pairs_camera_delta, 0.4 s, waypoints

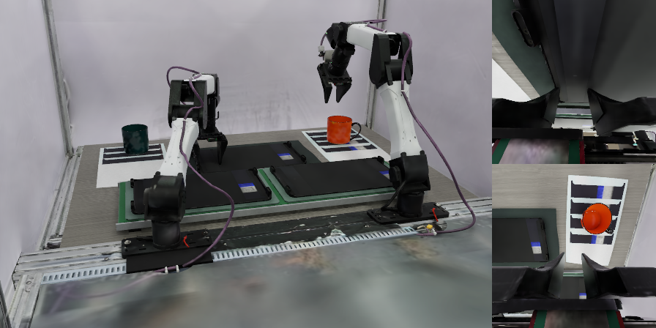R 291 -224 1551, -13 60 79, 97 -8 22, 37. L -119 -12 1473, -2 92 39, 97 -8 24, 59. Camera 565, 0 -93 -38

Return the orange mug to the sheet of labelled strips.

R: position x=+0 y=+2 z=+1 rotation rx=-0.4 ry=-0.1 rz=-0.2 grip=+1 | L: position x=+1 y=-4 z=-1 rotation rx=+0.4 ry=+0.1 rz=-0.2 grip=-4
